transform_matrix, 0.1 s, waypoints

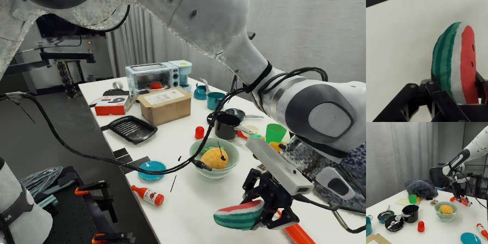R 481 -289 63, -47 18 -87, 35 94 1, 47. Camera 212 -412 470, 47 72 -50, 84 -55 0
matrix: -0.812 0.348 -0.469 0.481 0.299 0.937 0.179 -0.289 0.501 0.005 -0.865 0.063; gripper: 0.047

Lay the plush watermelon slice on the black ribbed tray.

matrix: -0.810 0.359 -0.464 0.468 0.310 0.933 0.181 -0.242 0.498 0.003 -0.867 0.127; gripper: 0.008
